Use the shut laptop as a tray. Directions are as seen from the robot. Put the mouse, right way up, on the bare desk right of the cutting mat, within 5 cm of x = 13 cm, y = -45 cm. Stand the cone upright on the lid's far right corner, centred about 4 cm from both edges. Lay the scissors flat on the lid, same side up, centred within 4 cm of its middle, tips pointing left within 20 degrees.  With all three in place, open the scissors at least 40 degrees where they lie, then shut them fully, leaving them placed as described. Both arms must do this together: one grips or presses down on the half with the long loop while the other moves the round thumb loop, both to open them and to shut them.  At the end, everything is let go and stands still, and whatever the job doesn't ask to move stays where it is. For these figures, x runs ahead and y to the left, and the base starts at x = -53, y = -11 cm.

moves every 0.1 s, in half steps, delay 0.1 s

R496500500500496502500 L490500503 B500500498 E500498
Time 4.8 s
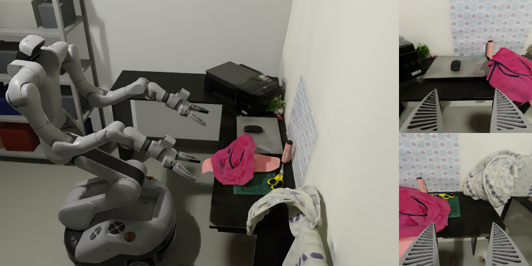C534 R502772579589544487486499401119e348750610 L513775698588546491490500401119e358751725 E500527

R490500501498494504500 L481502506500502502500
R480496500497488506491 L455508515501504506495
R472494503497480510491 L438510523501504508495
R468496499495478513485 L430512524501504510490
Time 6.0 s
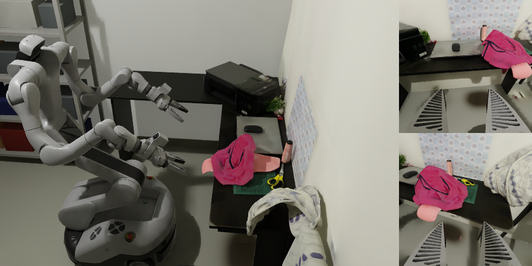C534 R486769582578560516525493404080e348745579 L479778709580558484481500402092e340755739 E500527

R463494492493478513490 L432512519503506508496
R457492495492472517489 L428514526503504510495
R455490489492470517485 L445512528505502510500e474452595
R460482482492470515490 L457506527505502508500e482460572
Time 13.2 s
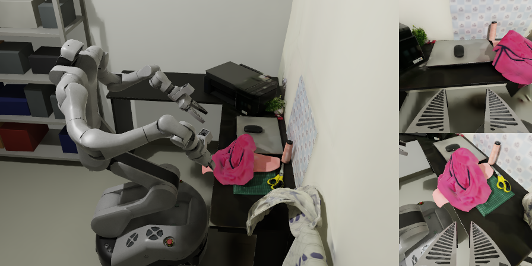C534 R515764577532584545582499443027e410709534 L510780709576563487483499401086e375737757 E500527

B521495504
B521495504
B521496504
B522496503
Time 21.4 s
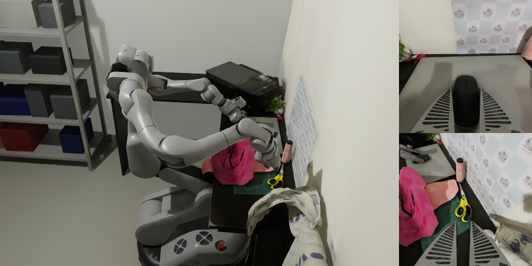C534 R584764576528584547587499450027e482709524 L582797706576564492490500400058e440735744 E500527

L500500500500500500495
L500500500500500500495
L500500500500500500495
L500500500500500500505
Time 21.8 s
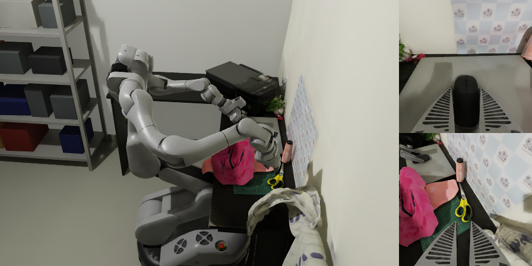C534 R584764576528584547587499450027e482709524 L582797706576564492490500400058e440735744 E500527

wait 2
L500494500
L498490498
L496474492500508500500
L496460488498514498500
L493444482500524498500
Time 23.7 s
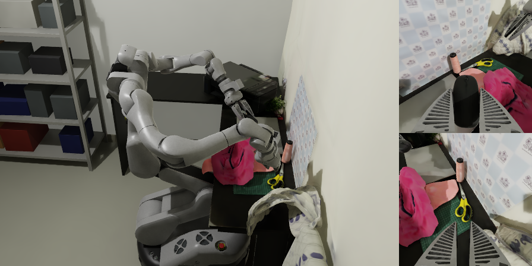C534 R584764576528584547587499450027e482709524 L567759668554565446430499429058e452707757 E500527

L490476444500512498500
L486472429500514498500
L494476452500510498500
L492482452498508498500
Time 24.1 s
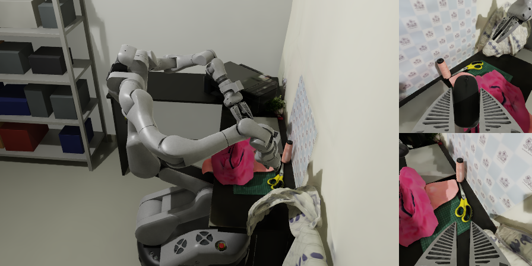C534 R584764576528584547587499450027e482709524 L565756657550565442424499435058e458706755 E500527

L484490437498508498500e530494491
L479490425500510500500e538492487
L496482456500506498500
L494484454498506496500
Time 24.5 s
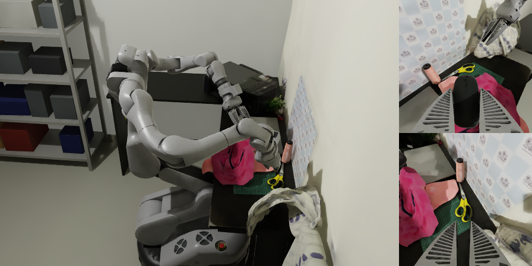C534 R584764576528584547587499450027e483709524 L562755646546565439421499439058e464706753 E500527

L482500437500506498500
L477502425500508500500e539502479
L484494445498506500500e526484491
L498484456498504496500
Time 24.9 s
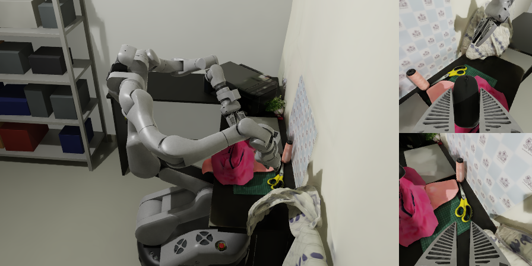C534 R584764576528584547587499450027e483709524 L557757634543565437418499443058e470708749 E500527

L490496442498506498500
L477500425498508500500
L486498449e529492483
L486498447498504500500e531484485
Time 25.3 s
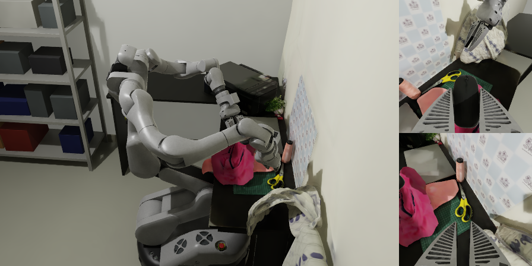C534 R584764576528584547587499450027e483709524 L555757623541565436416499446058e476710744 E500527

L494492444500504498500
L484494429498506498500
L486496449
L484500449498506500500e529490477
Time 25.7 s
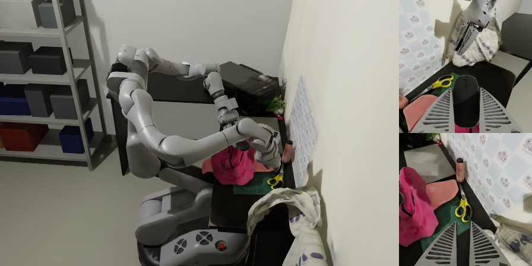C534 R584764576528584547587499450027e483709524 L552757612540564434415500448058e483709739 E500527

L480504437500506500500e537486469
L488492430498506498500
L492490450
L490502452
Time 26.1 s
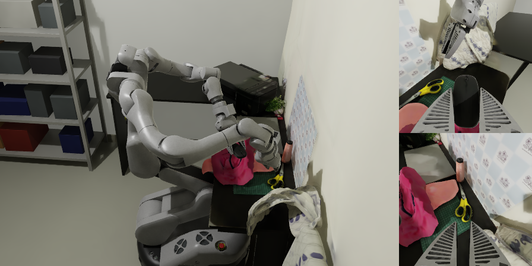C534 R584764576528584547587499450027e483709524 L548759600536565433412500452058e489709732 E500527

L486514439500504500500e527500461
L479518427498506500500e532498455
L498498456
L495510460498502498500
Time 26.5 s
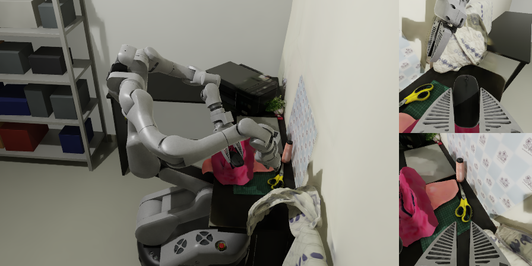C534 R584764576528584547587499450027e483709524 L545763589535565432411499454058e493710725 E500527

L490528450
L482536439498504502500
L487522460
L489524462
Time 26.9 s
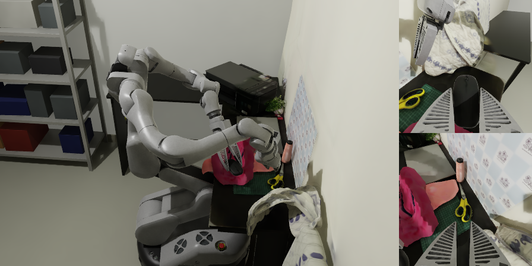C534 R584764576528584547587499450027e483709524 L543768580534564431410500456058e496713718 E500527

L488538452
L480544443500502500500
L487526460
L487528460
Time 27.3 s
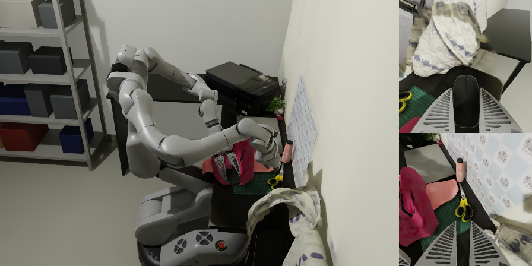C534 R584764576528584547587499450027e483709524 L540776572533565431410500457058e497717711 E500527

L488540452498502500500
L482548445
L489526466
L487530468
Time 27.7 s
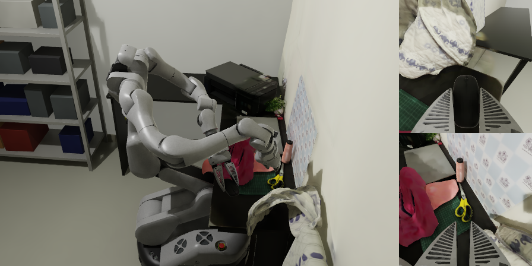C534 R584764576528584547587499450027e483709524 L538783563533564431409501458058e497720703 E500527

L491546464
L487548466498502502500
L493540476
L497534484
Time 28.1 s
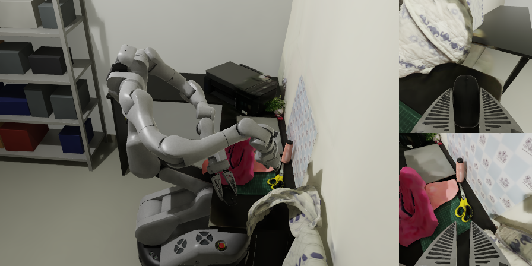C534 R584764576528584547587499450027e483709524 L537792557532564430409501459058e496723698 E500527

L496530488
L496524490
L496516492
L496512494
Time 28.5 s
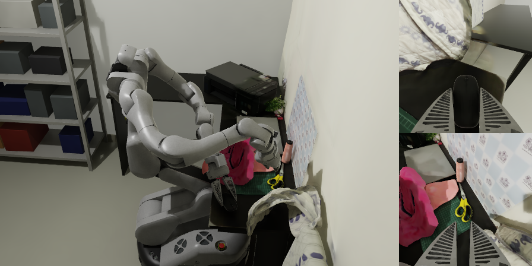C534 R584764576528584547587499450027e483709524 L537798556532564430409500459058e495725696 E500527

L496514494
L496514496
L498514496
L498512496
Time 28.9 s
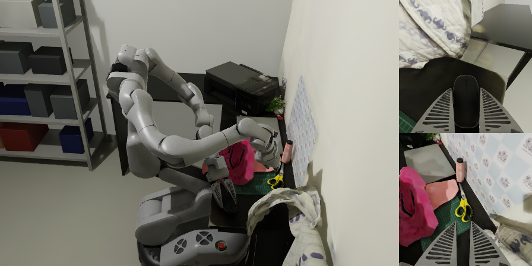C534 R584764576528584547587499450027e483709524 L537800555532564430409500459058e495725695 E500527

L498508496
L498506496
L498504498
L496502498
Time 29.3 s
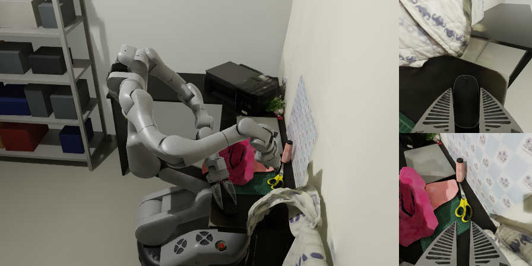C534 R584764576528584547587499450027e483709524 L537802555532564430409500459058e494726694 E500527

hold
hold
L498500498500500500523
L498500498500500500523
L498500500500500502514
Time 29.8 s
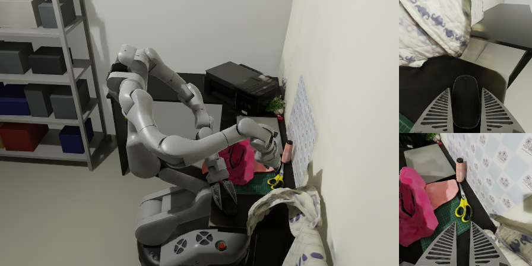C534 R584764576528584547587499450027e483709524 L536802554532564430409500459072e494726694 E500527

hold
hold
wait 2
L498490504
L496478508
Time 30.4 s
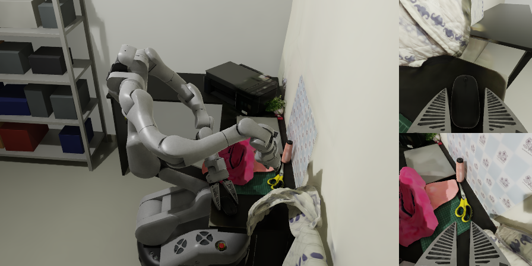C534 R584764576528584547587499450027e483709524 L536802554531564430409499459079e494726695 E500527

L495454518
L497436526
L501416538
L504406546
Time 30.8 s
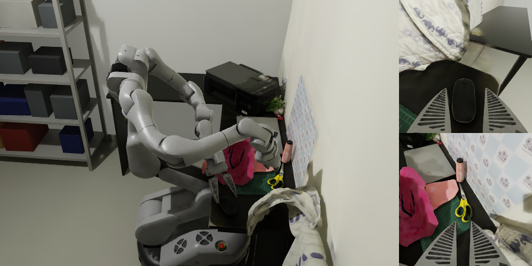C534 R584764576528584547587499450027e483709524 L534792558531564430409498459079e495724699 E500527

L512406554
L516408559e502476548
L524414565502498496500e500476548
L524426567502496498500
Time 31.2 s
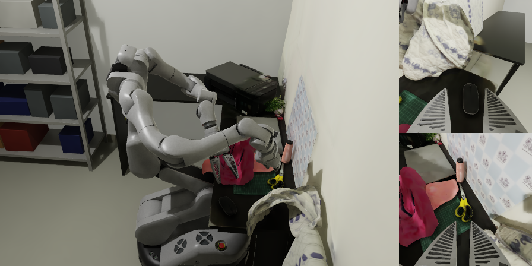C534 R584764576528584547587499450027e483709524 L536772569531564430409498458079e496719709 E500527

L532444565502492498500
L538462561502488498500
L532472553500488498500e499470540
L536478555500486498500e497468542
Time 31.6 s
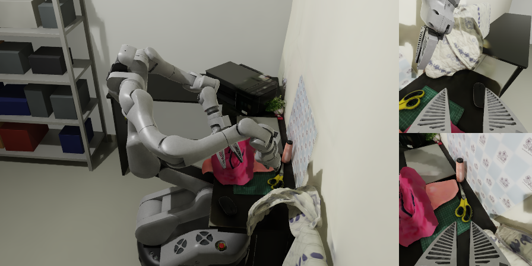C534 R584764576528584547587499450027e483709524 L542761581535564432412499453079e495715717 E500527

L548476562500482498500
L548478562500482498500
L527488537500490498500
L527492537500490500500
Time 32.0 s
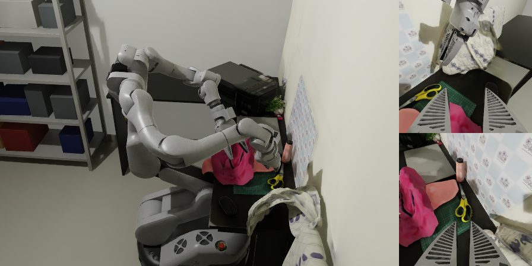C534 R584764576528584547587499450027e483709524 L550757592543564436417499444079e494710724 E500527

L534486549500484500500e493478528
L544484560500482500500e491476532
L531486539500488498500
L531486539500488498500
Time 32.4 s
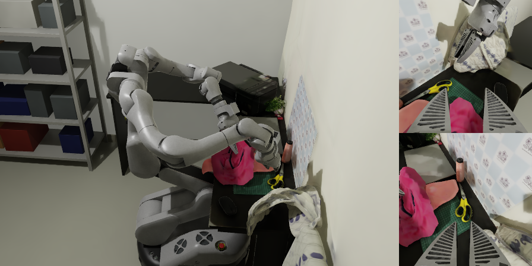C534 R584764576528584547587499450027e483709524 L556756601548564441423499436079e492708729 E500527

L536484549500486500500
L546484560500482500500
L529490537500488498500
L531496535500492498500
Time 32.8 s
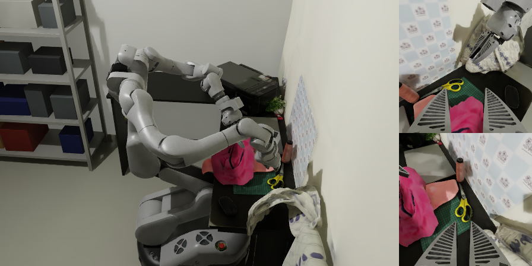C534 R584764576528584547587499450027e483709524 L562753610554564446430499429079e490706733 E500527

L542498548500490500500e489480522
L552500558500488500500e489478524
L556502552500492498500
L560510550500494498500
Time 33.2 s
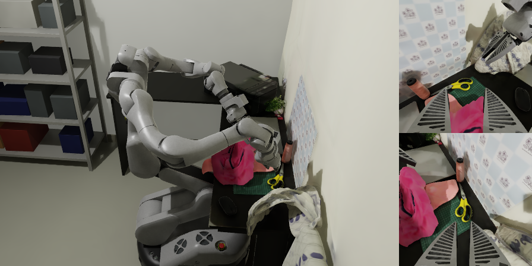C534 R584764576528584547587499450027e483709524 L570754619557565449434499425079e488704736 E500527

L558512550
L558516548
L560518548
L560520546
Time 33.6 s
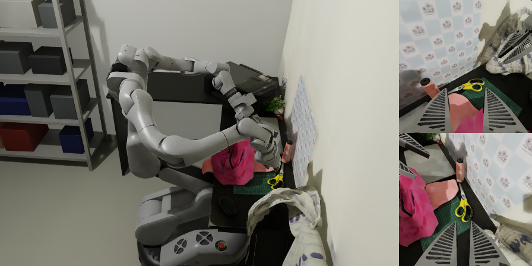C534 R584764576528584547587499450027e483709524 L581757628558564449435499424079e486702739 E500527

L537510529
L537510527500494498500
L549520536500490498500
L543520532500490500500
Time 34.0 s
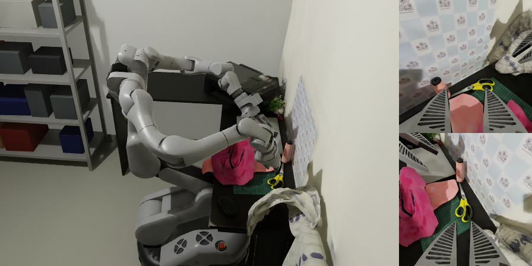C534 R584764576528584547587499450027e483709524 L590761635559564451437499422079e486701739 E500527

L535524525500484500495
L533528523500478498495
L518522513500484500500
L514520506500482502495
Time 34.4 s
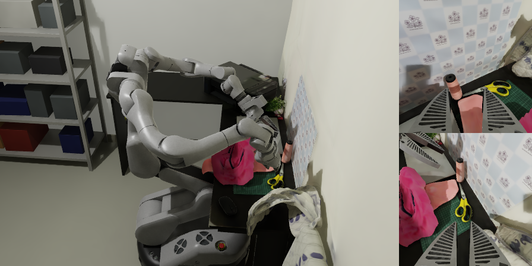C534 R584764576528584547587499450027e483709524 L597766641565564459447500415074e487704737 E500527

L516520509500476500495e501542476
L510522504498478500500e499544476
L500520496498490502500
L504514500498490500500
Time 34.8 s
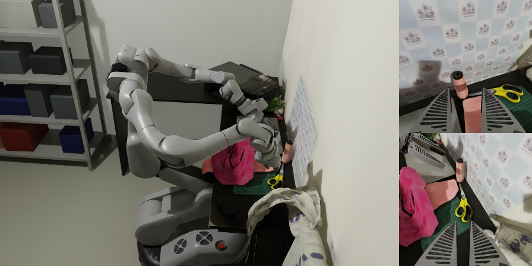C534 R584764576528584547587499450027e483709524 L600770643570564469459500409069e487710733 E500527

L510510504500488500500
L506512502500488500500
L506508502498490500500
L502508500498492500500
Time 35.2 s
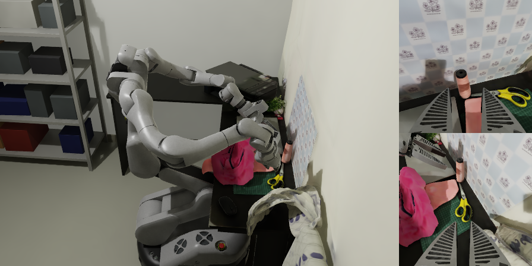C534 R584764576528584547587499450027e483709524 L601772645572564474467500406069e488713731 E500527

L504508502500492500495
L506508502500490500495
L504504500
L500502496
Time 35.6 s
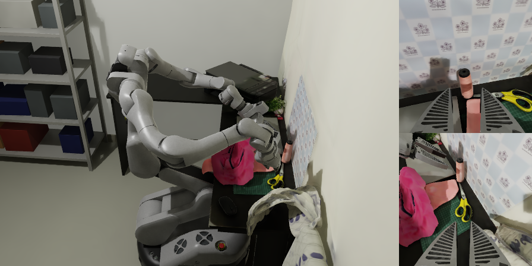C534 R584764576528584547587499450027e483709524 L602773646574564479472500404064e488715729 E500527

hold
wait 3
L506508498
L512514496
L530526493
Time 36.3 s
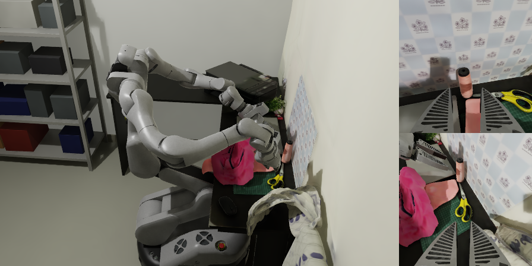C534 R584764576528584547587499450027e483709524 L603775645573565479473499404064e489716728 E500527

L542534489
L530516493
L528510493
L532518493
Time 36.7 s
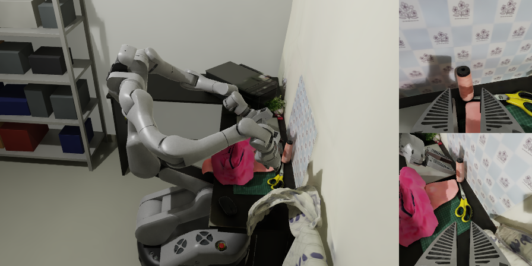C534 R584764576528584547587499450027e483709524 L608782643573565479473499404064e491716724 E500527

L530518493
L522506495
L518504497
L518506497
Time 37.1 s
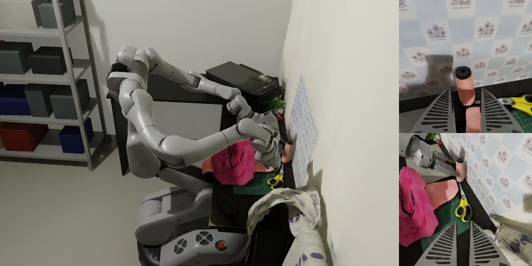C534 R584764576528584547587499450027e483709524 L613786642573565479473499404064e493716720 E500527

L518506497
L516502497
L514502496
L512498498
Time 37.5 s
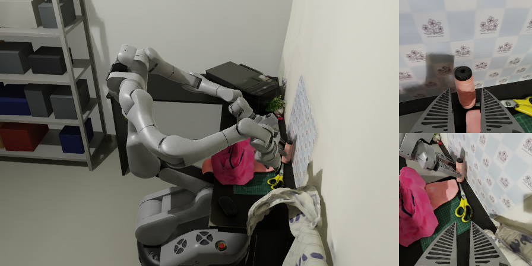C534 R584764576528584547587499450027e483709524 L615788642573565479473499404064e494716718 E500527

L512498498
L514500498
L510500498
L508494498500502498495
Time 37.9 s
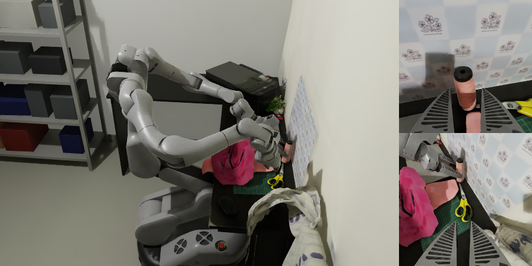C534 R584764576528584547587499450027e483709524 L616790641573565479473499404064e495716717 E500527

L506494500500502498495
L506494502500500498492
L504494504500500498492
L504494504500500498492
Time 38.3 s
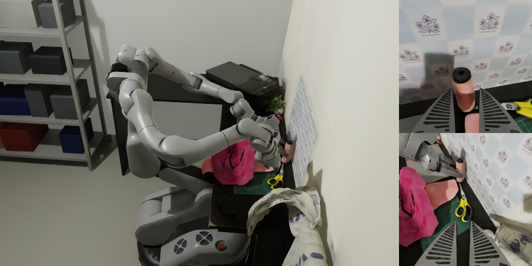C534 R584764576528584547587499450027e483709524 L617790641573564478473499404053e495716717 E500527

L504496502500500500492
L502498500500500500492
L500498500500500500492
L500498498500500500492
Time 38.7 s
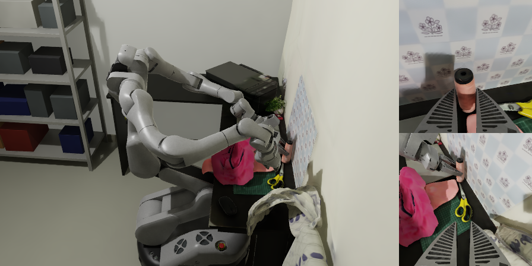C534 R584764576528584547587499450027e483709524 L617789641574564478473499404041e495715717 E500527

L500498500500500500492
L500500500500500500495
L500500500500500500495
L500500500500500500506
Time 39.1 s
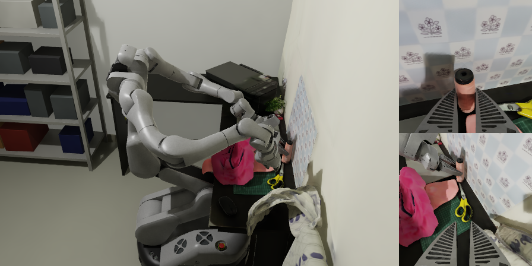C534 R584764576528584547587499450027e483709524 L617789641574564478473499404038e495715717 E500527

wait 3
L498490500
L496480502
L492464506
L488450510
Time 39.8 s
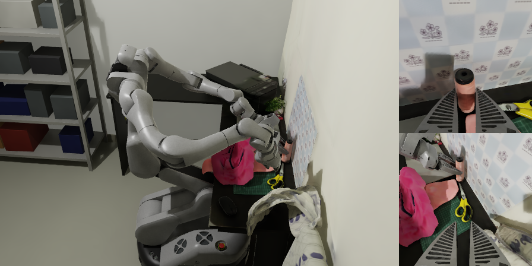C534 R584764576528584547587499450027e483709524 L616786641574564478472499404038e495715718 E500527

L481458531
L474470553
L470492569
L470506565
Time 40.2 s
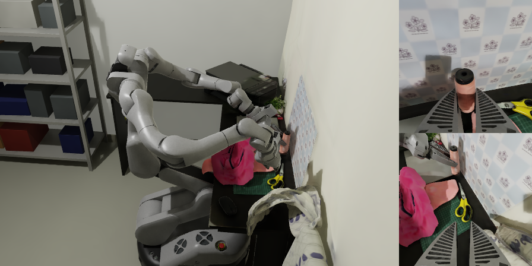C534 R584764576528584547587499450027e483709524 L613777648574563478472499404038e492713726 E500527

L474510555
L483508533
L485512523e479510515
L485514521e480512513
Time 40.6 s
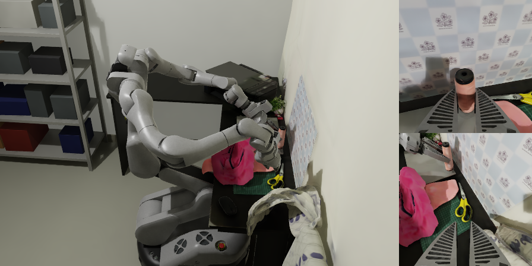C534 R584764576528584547587499450027e483709524 L609778658574563479473499404038e486713733 E500527

L483520521
L487516520
L494510514
L498510506
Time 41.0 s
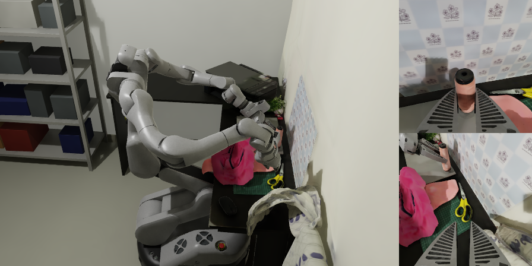C534 R584764576528584547587499450027e483709524 L607780662574564478472499404038e483714736 E500527

L498512502
L498516502
L498518502
L498516502
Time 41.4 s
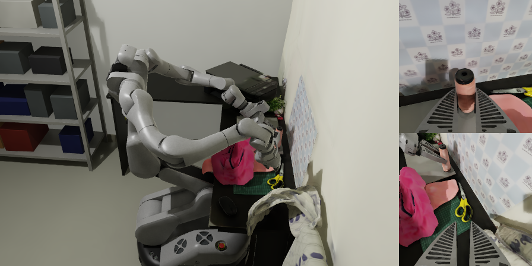C534 R584764576528584547587499450027e483709524 L607782662574564478472499404038e482715736 E500527

L498512502
L498508500
L498506500
L498506500
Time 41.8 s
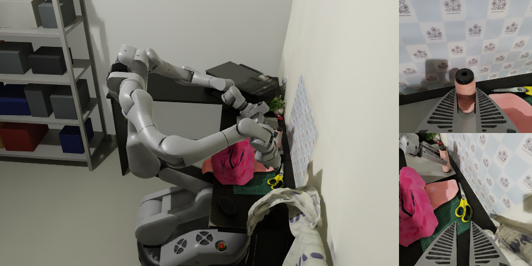C534 R584764576528584547587499450027e483709524 L607783662574564478472499404038e482715736 E500527

L498506500
L498506500
hold
hold
hold
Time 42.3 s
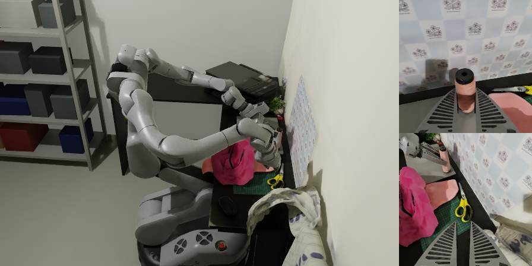C534 R584764576528584547587499450027e483709524 L607784662574564478472499404038e482715736 E500527

hold
L500500500500500500529
L500500500500500500529
L500500500500500500516
hold
